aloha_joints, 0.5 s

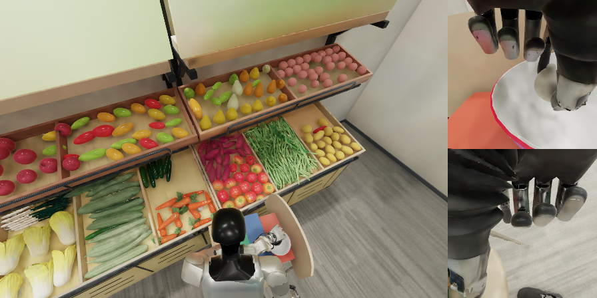R joints 0 -12 -14 47 -4 -1 -5, -48 -278 147, 27 54 -80, -2 83 56, 72, tips -17 -65 142, -16 -158 135, 5 -90 98, 16 -92 90, 31 -99 81. L joints -70 -17 -78 35 71 26 -17, 161 -248 347, 10 -15 -98, 52 -83 18, 35, tips -16 83 137, -16 131 134, -3 95 93, 11 100 86, 25 101 78. Camera -73 7 1411, 63 1 -78, -3 -100 -3
[-1.230, -0.292, -1.357, 0.606, 1.238, 0.457, -0.303, 0.48, -0.016, 0.083, 0.137, -0.016, 0.131, 0.134, -0.003, 0.095, 0.093, 0.011, 0.100, 0.086, 0.025, 0.101, 0.078, 0.002, -0.216, -0.243, 0.827, -0.067, -0.023, -0.096, 1.00, -0.017, -0.065, 0.142, -0.016, -0.158, 0.135, 0.005, -0.090, 0.098, 0.016, -0.092, 0.090, 0.031, -0.099, 0.081]

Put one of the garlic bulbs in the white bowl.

[-1.208, -0.306, -1.358, 0.671, 1.220, 0.431, -0.246, 0.63, -0.018, 0.080, 0.138, -0.017, 0.135, 0.134, -0.003, 0.095, 0.093, 0.011, 0.100, 0.086, 0.025, 0.101, 0.078, 0.002, -0.216, -0.243, 0.827, -0.067, -0.023, -0.096, 1.00, -0.017, -0.065, 0.142, -0.016, -0.158, 0.135, 0.005, -0.090, 0.098, 0.016, -0.092, 0.090, 0.031, -0.099, 0.081]
